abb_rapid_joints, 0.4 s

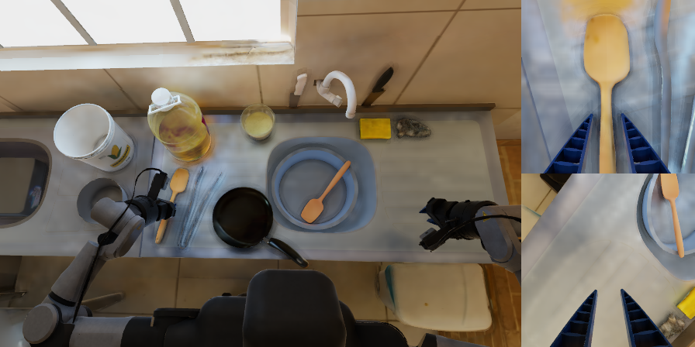R joints -92 -120 92 -107 64 -67 -40, 308 -437 110, 18 17 -97, 70 67 24, 30. L joints 2 84 3 -119 -103 -65 -104, 352 374 22, 36 -10 -93, -25 -97 0, 35. Camera 150 -15 1054, 29 7 -95, 2 -100 -7
T_ROB_R: MoveAbsJ [-91.8,-120.0,92.5,-106.6,63.9,-66.9,-39.8], vmax, fine, tool0;
T_ROB_R: g_MoveTo 29.8;
T_ROB_L: MoveAbsJ [1.9,84.2,2.5,-119.3,-102.9,-65.0,-103.9], vmax, fine, tool0;
T_ROB_L: g_MoveTo 35.0;

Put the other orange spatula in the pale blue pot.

T_ROB_R: g_MoveTo 30.0;
T_ROB_L: MoveAbsJ [0.8,83.5,0.9,-118.8,-103.8,-64.8,-104.0], vmax, fine, tool0;
T_ROB_L: g_MoveTo 33.9;
